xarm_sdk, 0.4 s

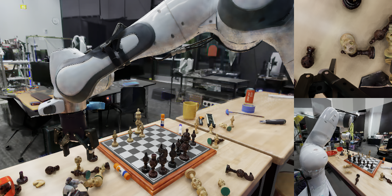R 599 266 70, -4 -5 -100, -86 -51 6, 83. Camera 58 465 412, 72 -65 -24, -67 -74 3
arm.set_servo_cartesian([598.8, 265.9, 70.4, 176.5, -1.6, -59.0])
arm.set_gripper_position(843)

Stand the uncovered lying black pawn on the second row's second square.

arm.set_servo_cartesian([600.2, 270.2, 60.6, 175.7, 0.0, -59.0])
arm.set_gripper_position(850)
